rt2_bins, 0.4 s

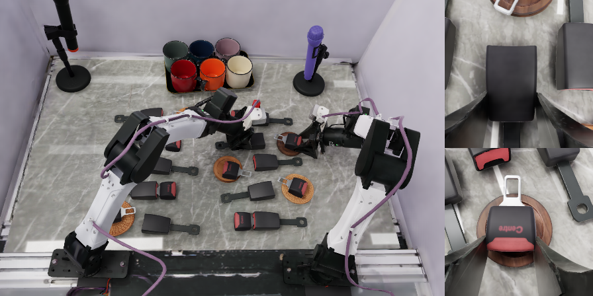R 396 -283 40, 27 86 -42, 95 -30 1, 50. L 398 -118 33, 8 -83 -56, -99 -13 6, 48. Camera -165 12 963, 49 -4 -87, 2 -100 6

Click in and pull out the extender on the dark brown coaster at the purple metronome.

0 128 128 128 128 128 128 234 128 128 128 128 128 128 243
